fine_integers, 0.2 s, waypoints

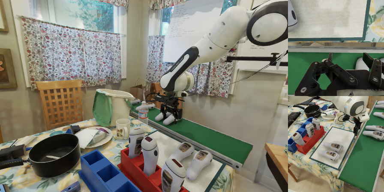R 624 -288 87, 0 0 -100, 93 -37 0, 76. Camera 456 521 471, 39 -88 -27, -91 -41 4
62394,-28766,8740,-25958,-17623,-36,7609

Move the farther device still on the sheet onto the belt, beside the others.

56565,-19512,9941,-26000,-17500,83,7618
